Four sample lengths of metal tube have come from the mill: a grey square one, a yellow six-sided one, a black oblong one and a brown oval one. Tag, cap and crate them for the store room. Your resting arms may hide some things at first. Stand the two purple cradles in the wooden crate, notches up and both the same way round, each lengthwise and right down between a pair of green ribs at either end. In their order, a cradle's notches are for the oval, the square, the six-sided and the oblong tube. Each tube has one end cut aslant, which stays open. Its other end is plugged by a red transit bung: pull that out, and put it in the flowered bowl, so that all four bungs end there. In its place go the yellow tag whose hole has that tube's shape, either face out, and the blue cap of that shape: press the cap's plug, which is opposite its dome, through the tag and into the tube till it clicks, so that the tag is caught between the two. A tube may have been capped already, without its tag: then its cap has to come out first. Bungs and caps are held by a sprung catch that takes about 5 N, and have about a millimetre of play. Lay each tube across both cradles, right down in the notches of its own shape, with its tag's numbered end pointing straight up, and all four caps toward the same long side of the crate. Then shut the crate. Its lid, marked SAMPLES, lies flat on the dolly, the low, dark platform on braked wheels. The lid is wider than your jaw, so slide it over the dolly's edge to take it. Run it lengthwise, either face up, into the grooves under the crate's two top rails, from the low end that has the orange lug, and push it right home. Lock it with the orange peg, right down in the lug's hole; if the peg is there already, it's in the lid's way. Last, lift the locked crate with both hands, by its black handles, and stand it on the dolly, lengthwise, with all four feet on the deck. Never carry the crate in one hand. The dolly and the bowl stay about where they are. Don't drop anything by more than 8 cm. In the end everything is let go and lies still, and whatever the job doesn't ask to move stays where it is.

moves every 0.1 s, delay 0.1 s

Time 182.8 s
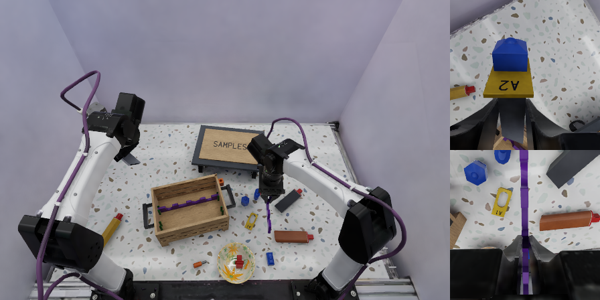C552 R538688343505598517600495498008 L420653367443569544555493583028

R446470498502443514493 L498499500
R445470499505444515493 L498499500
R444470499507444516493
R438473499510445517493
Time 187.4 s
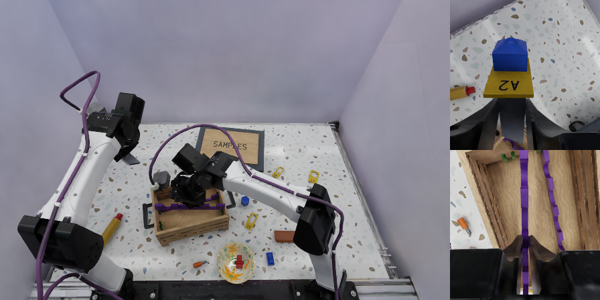C552 R473684333447585500497499600008 L420653367442568545555493583028

R494516505503495504493
R494511503503494504493
R495506502503495504493
R495506502502492503493
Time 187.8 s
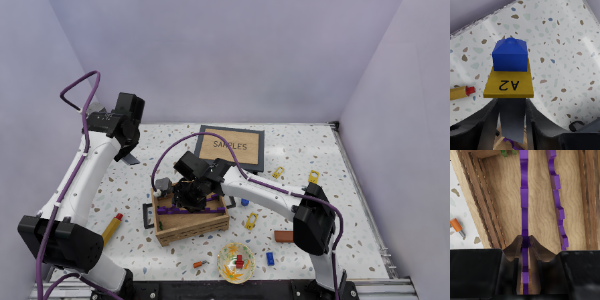C552 R473691333448585499495498600008 L420653367442568545555493583028

R495505501502490503493
R495506501502489503493
R495508500501489503493
R497511500500489501493
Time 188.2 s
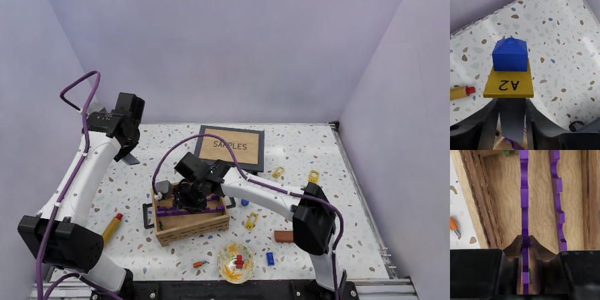C552 R473692333447585497489496599008 L420653367442568545555493583028

R498513499499488500493
R498512500499490499493
R498513500498492499493
R498513501498493498493
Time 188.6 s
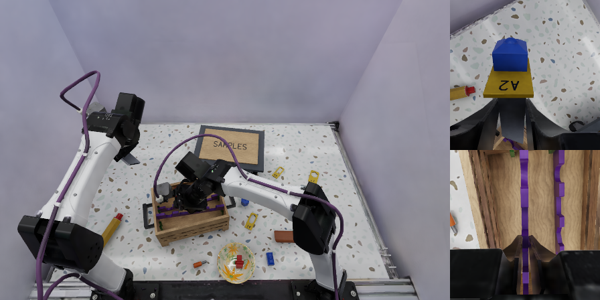C552 R472692333446584494481495598008 L420653367442568545555493583028

R497512502498495498493
R497510502498496499493
R498510502498497499493
R498509502498498499493
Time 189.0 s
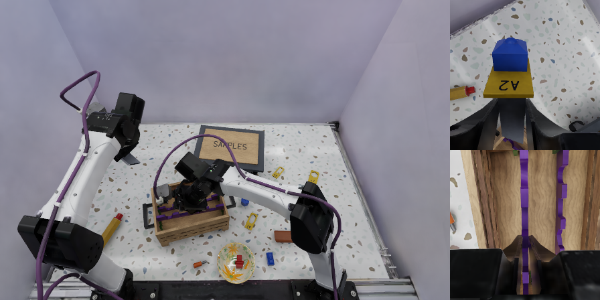C552 R472693333447584492478496597008 L420653367442568545555493583028

R498509502
R498508502
R498506500
R499502499
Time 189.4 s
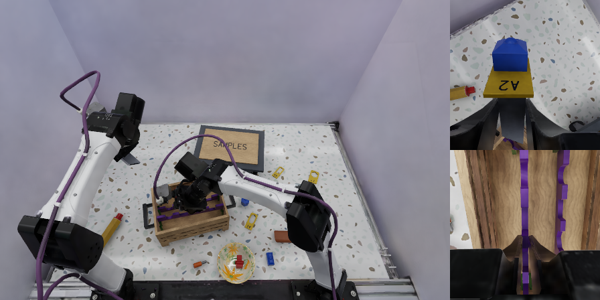C552 R472695334448585490477497597008 L420653367442568545555493583028

R499499499
R499498499
R499498499
R499498500
R499498500
R499498500
R499498500
R499498500
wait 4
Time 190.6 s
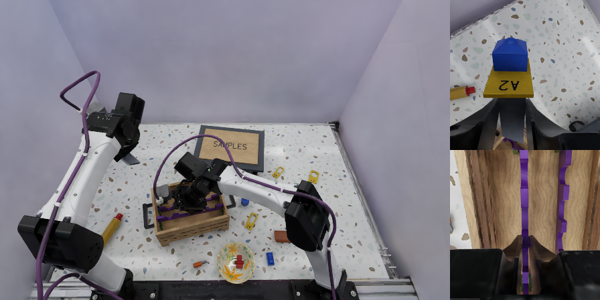C552 R472695333448585489476498597008 L420653367442568545555493583028

R499500499
R499502499
R499505499500499499493
R500508499
R499512499499499498493
R500517499498499497493
R500522499498499496493
R500524500497499496493
R500518500498500497493
R500517500498500497493
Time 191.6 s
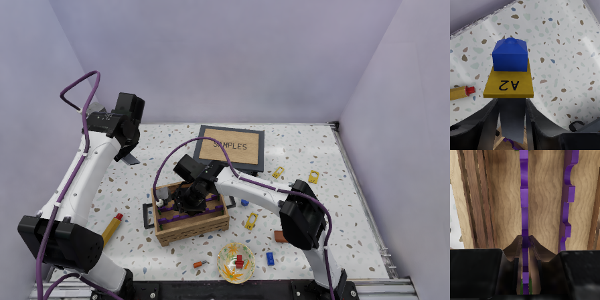C552 R472700333450586487475500597008 L420653367442568545555493583028

R500517499499501497493
R500517500499501497493
R501513500
R501514501499501497493
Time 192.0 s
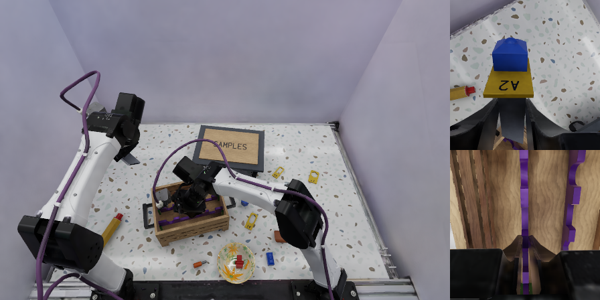C552 R472702333452586486474501597008 L420653367442568545555493583028

R501515500499501497493
R501515500499501497493
R501513500499501497493
R501511500
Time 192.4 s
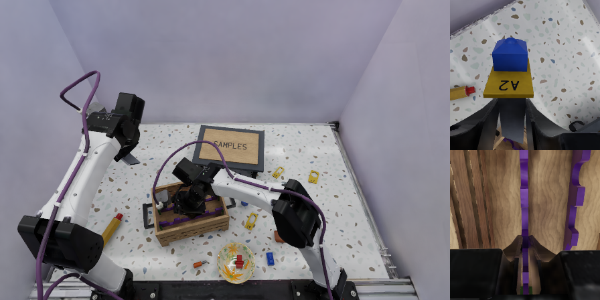C552 R472705333453587485474503597008 L420653367442568545555493583028

R501509500
R501508500
R501508500
R501508500
R501507501
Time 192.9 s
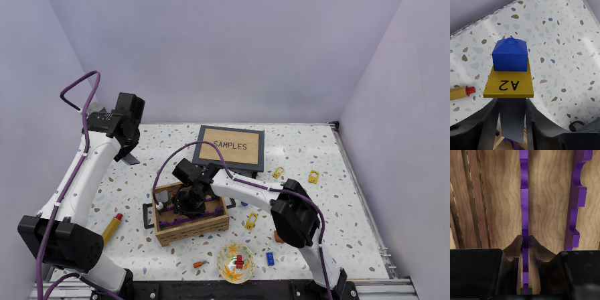C552 R472706333453587485474503597008 L420653367442568545555493583028

R502506501
R502505501
R502505501
R502505501
R502505501
R502504501
R501504500
R502504501
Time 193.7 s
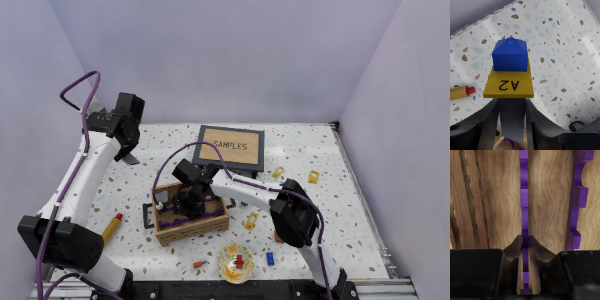C552 R472706333453587485475503597008 L420653367442568545555493583028

R502503501
R502503501
R501503500500500499515
R501503500500500499515
R501503500500500499513
R500495499
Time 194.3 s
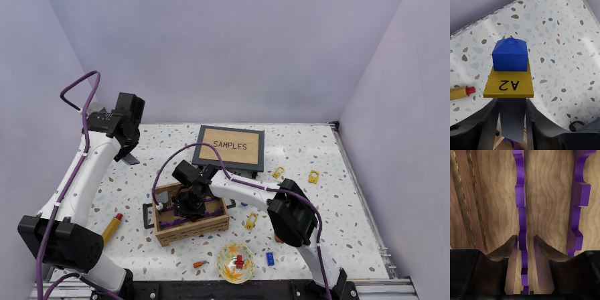C552 R473709334456589485477505597021 L420653367442568545555493583028

R498488498501498503500
R498487499501498504500
R498488498501498503500
R499484498500498503500
R499481497500498503500
R502474496499498501500
